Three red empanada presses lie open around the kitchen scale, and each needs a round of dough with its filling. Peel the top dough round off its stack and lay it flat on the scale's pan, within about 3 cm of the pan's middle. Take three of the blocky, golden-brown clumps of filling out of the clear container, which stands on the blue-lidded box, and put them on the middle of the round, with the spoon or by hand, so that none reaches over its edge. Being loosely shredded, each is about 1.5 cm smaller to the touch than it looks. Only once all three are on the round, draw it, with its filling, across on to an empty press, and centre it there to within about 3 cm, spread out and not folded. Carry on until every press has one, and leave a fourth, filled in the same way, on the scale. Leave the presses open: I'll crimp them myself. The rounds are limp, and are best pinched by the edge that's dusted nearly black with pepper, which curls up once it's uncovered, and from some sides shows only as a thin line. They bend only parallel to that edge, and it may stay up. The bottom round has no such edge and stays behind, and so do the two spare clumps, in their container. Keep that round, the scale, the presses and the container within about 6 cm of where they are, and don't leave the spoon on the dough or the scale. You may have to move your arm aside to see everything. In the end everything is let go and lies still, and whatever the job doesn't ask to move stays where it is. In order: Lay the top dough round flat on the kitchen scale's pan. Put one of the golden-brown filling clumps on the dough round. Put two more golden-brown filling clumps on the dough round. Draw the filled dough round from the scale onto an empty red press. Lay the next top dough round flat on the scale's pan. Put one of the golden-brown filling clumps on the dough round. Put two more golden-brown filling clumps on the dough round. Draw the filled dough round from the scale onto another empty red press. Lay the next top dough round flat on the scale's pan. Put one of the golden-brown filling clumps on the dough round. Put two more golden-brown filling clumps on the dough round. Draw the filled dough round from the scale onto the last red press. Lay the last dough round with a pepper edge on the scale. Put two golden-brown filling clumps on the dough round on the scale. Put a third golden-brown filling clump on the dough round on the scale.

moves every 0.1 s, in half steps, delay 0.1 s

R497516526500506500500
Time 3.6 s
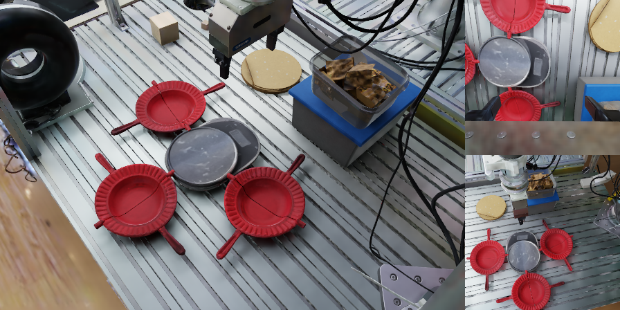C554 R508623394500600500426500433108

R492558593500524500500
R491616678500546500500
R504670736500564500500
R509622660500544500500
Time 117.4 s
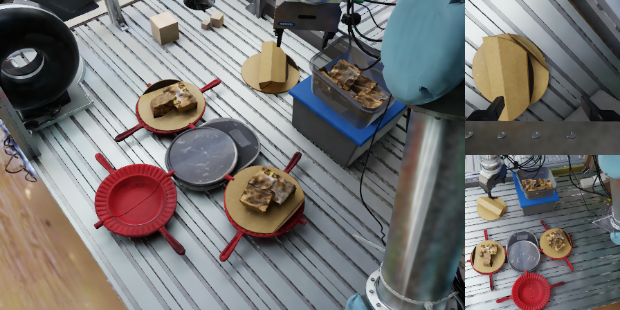C554 R543658448500600500401500511098

hold
R500512500500502500460
R500522500500502500460
R500530500500500500460
R500532500500500500460
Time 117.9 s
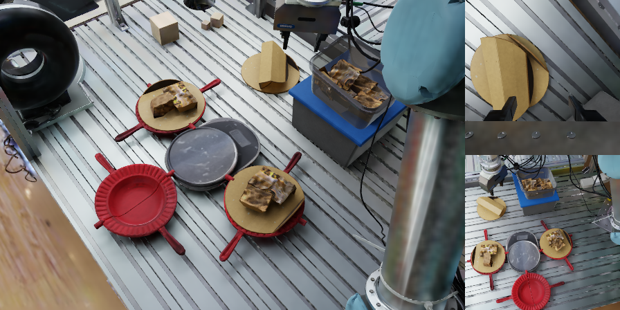C554 R543660448500600500401500511060

R500532500500500500460
R501532498500500500469
R501532498500500500485
R500534500
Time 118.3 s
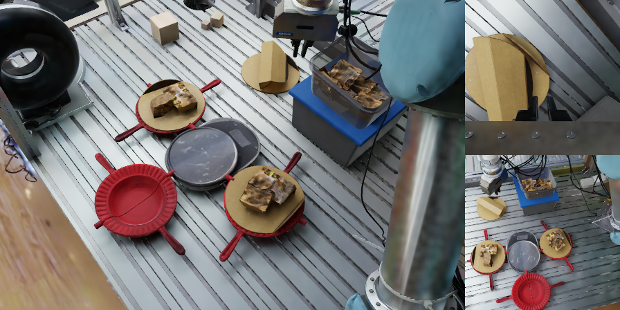C554 R543666448500600500401500511007

R500534500
R500532500
R501532498
R500532500
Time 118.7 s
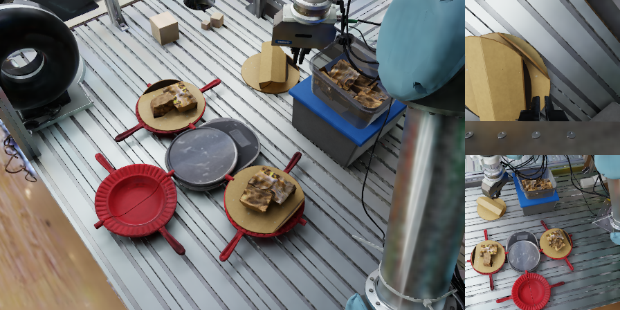C554 R543671448500600500401500511004

R498532499
R496530501
R485520500
R475508501
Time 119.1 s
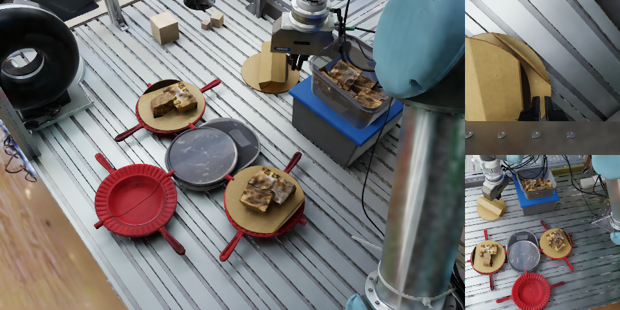C554 R543676448500600500401500511004

R475500501
R474496503
R472494503
R474496503
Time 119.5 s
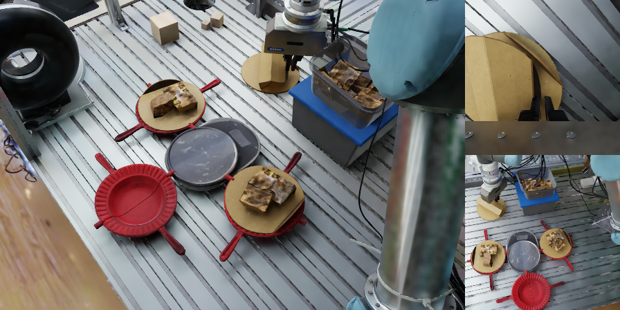C554 R539676449500600500401500511004

R477496502
R474496503
R475494501
R474494503
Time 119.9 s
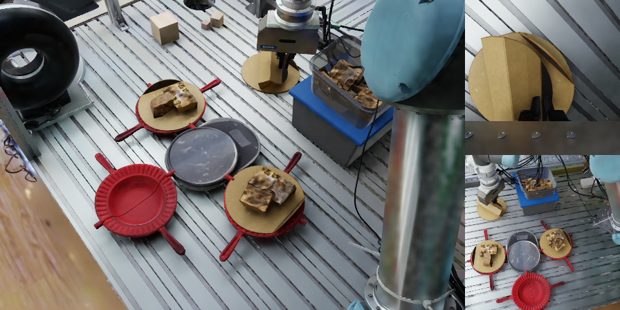C554 R534675449500600500401500511004

R472494503
R474496503
R475496501
R472494503
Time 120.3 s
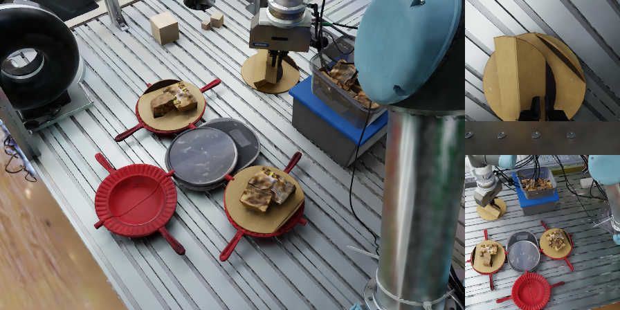C554 R530674450500600500401500511004

R475494501
R475496501
R472496503
R474496503
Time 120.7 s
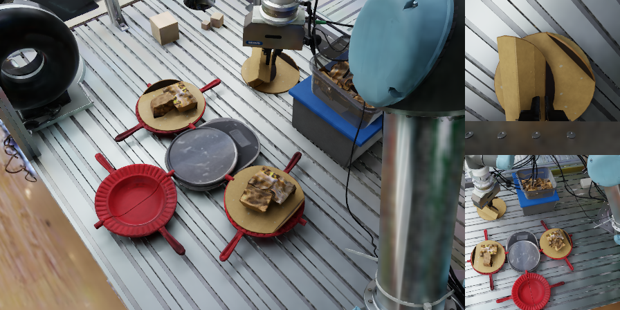C554 R525673450500600500401500511004

R475494501
R473494501
R474494503
R477492502
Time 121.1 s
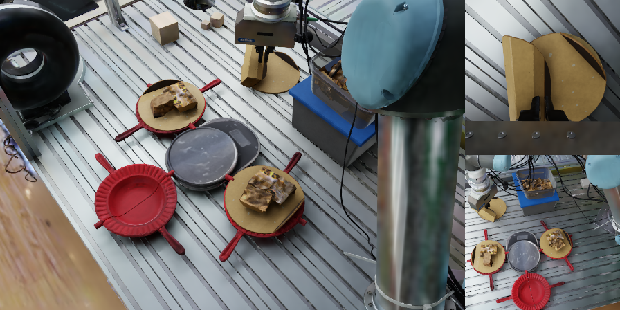C554 R521672451500600500401500511004

R474488503
R472486503
R462472504
R453456503
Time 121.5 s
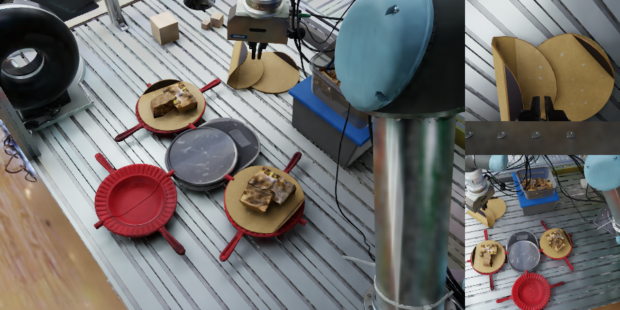C554 R516669451500600500401500511004

R432436506500500500539
R423428507500500500539
R446452506500500500525
R477482502500500500507
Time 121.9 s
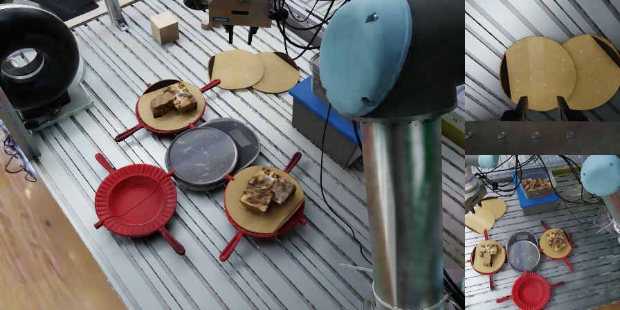C554 R505658453500600500401500511039

R499504498
hold
hold
hold
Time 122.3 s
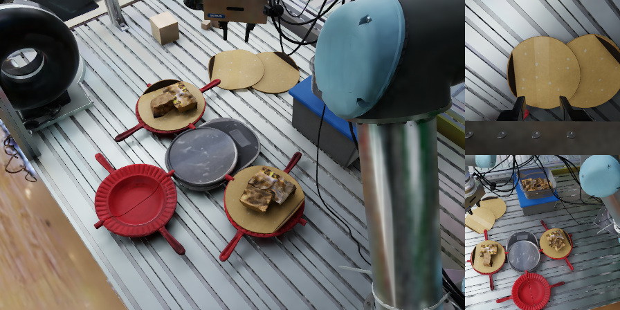C554 R503657453500600500401500512043

hold
hold
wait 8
R470530504500498500500
R410586508500494500500
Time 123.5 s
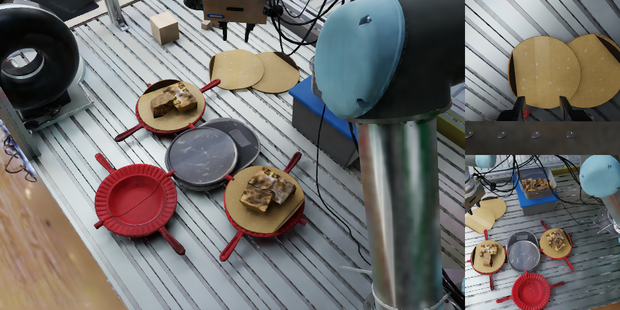C554 R503657453500600500401500511043

R388612508500492500500
R427576502
R479524500
hold
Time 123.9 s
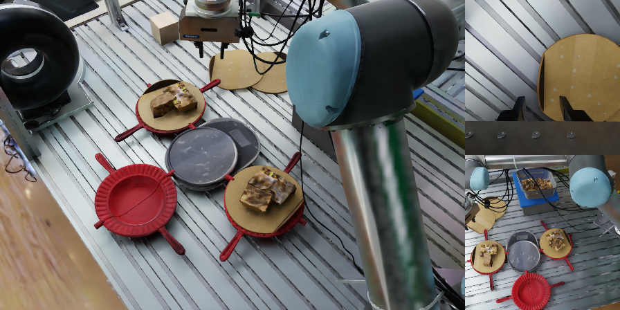C554 R488672453500600500400500508043

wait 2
R501514502
R502526501
R502526501
R502528501
R502530501
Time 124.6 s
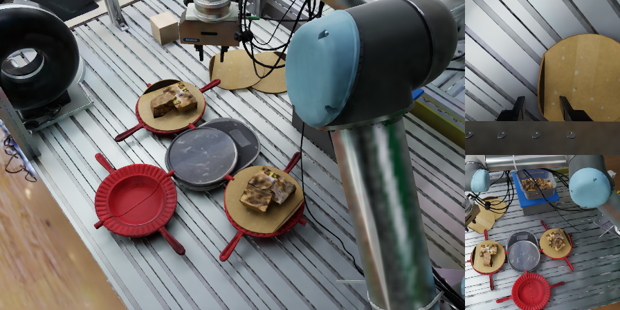C554 R488675454500600500400500508043

R502528501
R502520501
R502516501
R502514501
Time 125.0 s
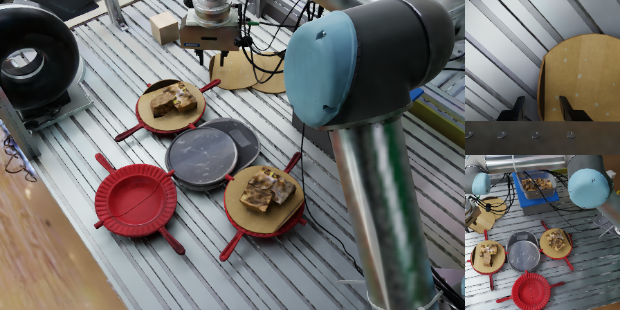C554 R488678454500600500400500508043

R502514501
R502510501498500499460
R502508501498500499460
R502504499498500499471
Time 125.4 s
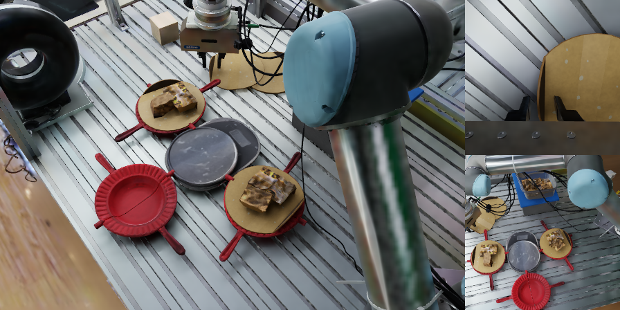C554 R488680454500600500400500508019

R502502501500500500491
hold
hold
hold
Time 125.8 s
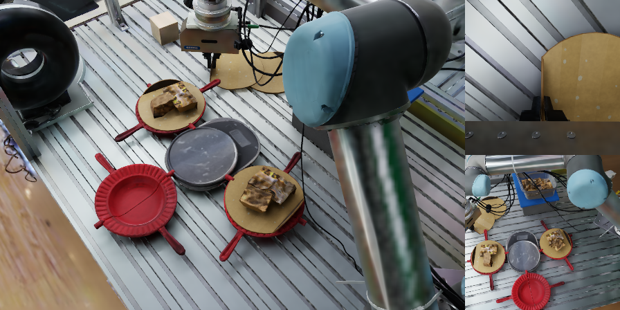C554 R488680454500600500400500508002

R519472499
R536444498
R553416496
R557408496
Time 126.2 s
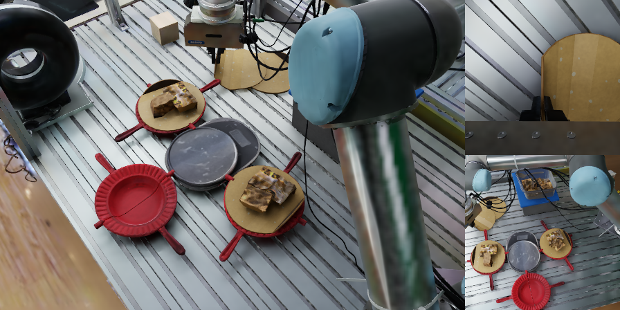C554 R492674453500600500400500508002

R562404495
R561402497
R552398498
R546394499
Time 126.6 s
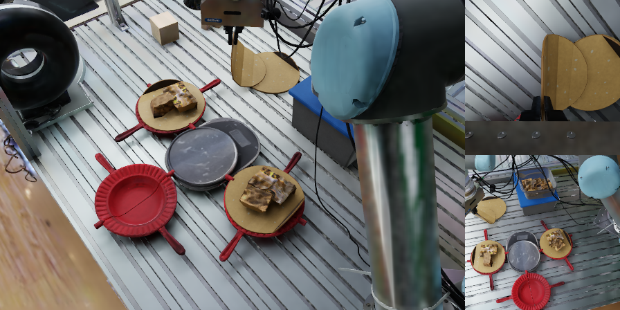C554 R503657452500600499400500508002

R529390500
R519388499
R506426502
R504472501
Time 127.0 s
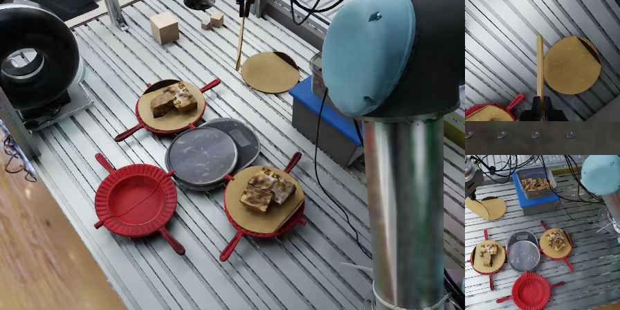C554 R508637452500600500400500508002

hold
hold
hold
hold
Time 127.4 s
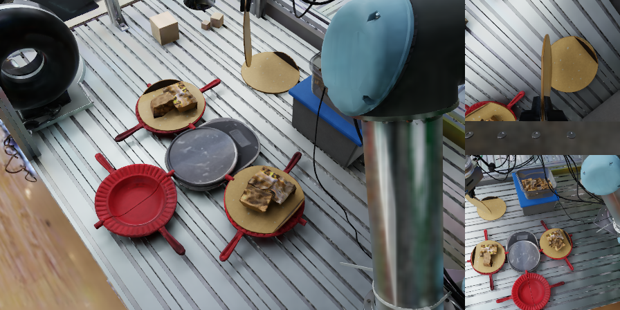C554 R508636452500600500400500508002

hold
hold
hold
hold
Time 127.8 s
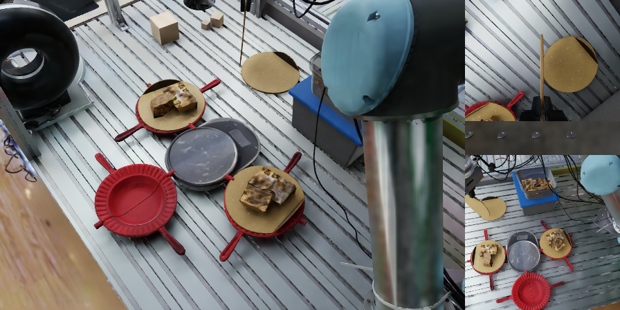C554 R508636452500600500400500508002

hold
hold
hold
hold
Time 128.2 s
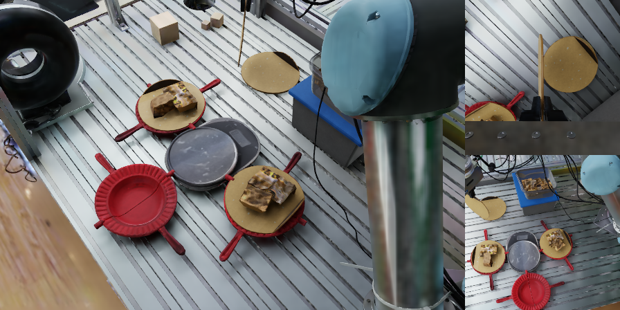C554 R508636452500600500400500508002

hold
hold
hold
hold
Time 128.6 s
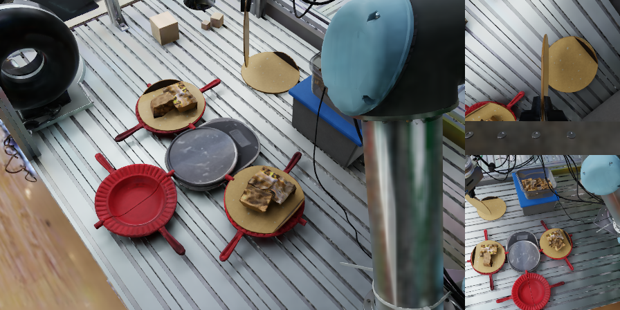C554 R508636452500600500400500508002

hold
hold
hold
hold
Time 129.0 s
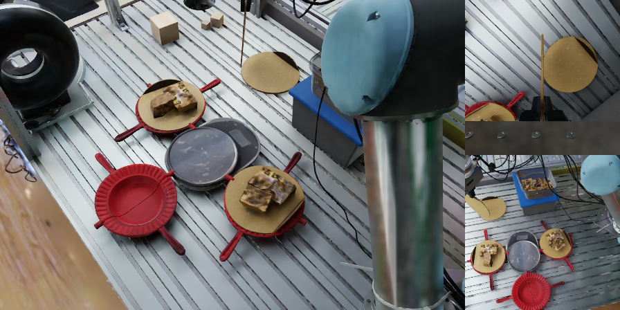C554 R508636452500600500400500508002

hold
hold
hold
hold
